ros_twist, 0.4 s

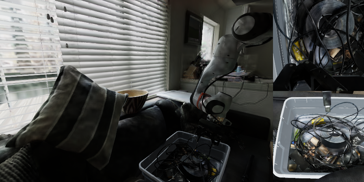R 419 -144 -108, 23 12 -97, 97 -3 23, 72. Camera 221 693 415, 66 -72 -21, -74 -67 -3

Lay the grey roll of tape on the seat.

twist: {linear: {x: 0.085, y: 0.069, z: -0.019}, angular: {x: -0.14, y: -0.11, z: 0.01}}
gripper: {position: 0.072}
